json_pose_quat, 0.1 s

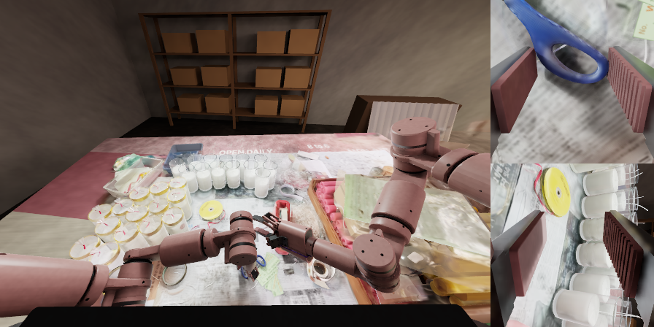R 384 -39 203, 62 65 -44, 45 16 88, 37. L 307 4 24, 3 -2 -100, -66 -75 0, 45. Base. Camera 53 2 703, 80 0 -60, 0 -100 0
{"right": {"position": [0.384, -0.039, 0.203], "rotation": [0.141, 0.399, 0.749, 0.510], "gripper": 0.037}, "left": {"position": [0.307, 0.004, 0.024], "rotation": [0.005, 0.936, -0.352, 0.019], "gripper": 0.045}, "base": [0.000, 0.000, 0.000]}

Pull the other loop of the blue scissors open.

{"right": {"gripper": 0.038}, "left": {"position": [0.305, 0.001, 0.019], "gripper": 0.035}}
